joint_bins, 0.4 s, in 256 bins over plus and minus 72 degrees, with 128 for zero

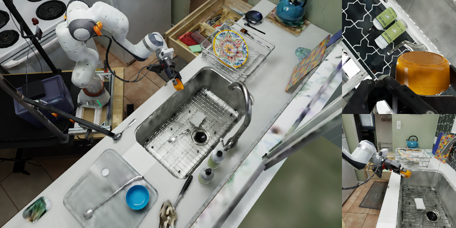R joints -11 -3 23 -140 -88 108 84, 533 -122 136, 38 -89 -24, 49 41 -77, 72. Camera 434 -866 1230, 3 45 -89, 100 -7 0

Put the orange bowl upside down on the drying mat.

120 122 117 125 143 128 73 93
